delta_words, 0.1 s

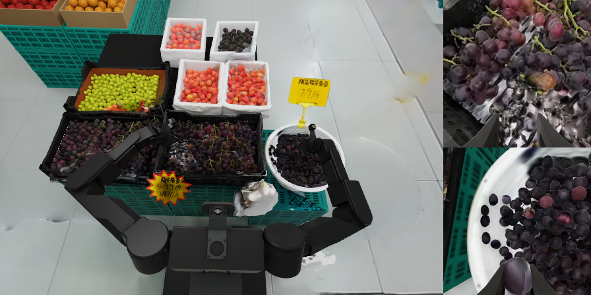R 427 1050 625, -29 84 45, 96 26 13, 19. L -208 1004 640, 51 76 41, 62 1 -79, 31. Camera 1181, 2 86 51, 100 -2 0

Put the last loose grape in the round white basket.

R right 22 down 24 near 3 tipnear 2 cw 2 tipright 4 close 3 L down 17 away 8 tipnear 2 ccw 1 tipleft 2 open 1
